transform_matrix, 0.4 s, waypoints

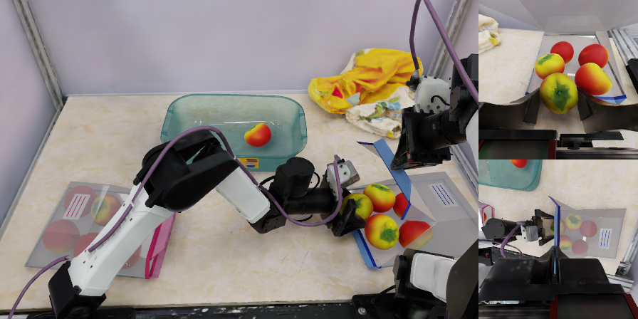R 198 -301 215, 59 24 -77, 10 -97 -22, 5. L 232 -267 35, 13 -98 -16, -99 -13 1, 73. Camera -332 30 750, 72 -4 -69, -6 -100 0
right matrix: 0.802 0.102 0.589 0.198 -0.051 -0.970 0.237 -0.301 0.595 -0.220 -0.773 0.215; gripper: 0.005
left matrix: 0.030 -0.991 0.130 0.232 -0.156 -0.133 -0.979 -0.267 0.987 0.009 -0.158 0.035; gripper: 0.073

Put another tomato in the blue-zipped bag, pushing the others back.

right matrix: 0.786 0.129 0.605 0.199 -0.050 -0.962 0.269 -0.296 0.617 -0.242 -0.749 0.220; gripper: 0.000
left matrix: 0.023 -0.990 0.141 0.237 -0.102 -0.142 -0.985 -0.306 0.995 0.008 -0.104 0.045; gripper: 0.033
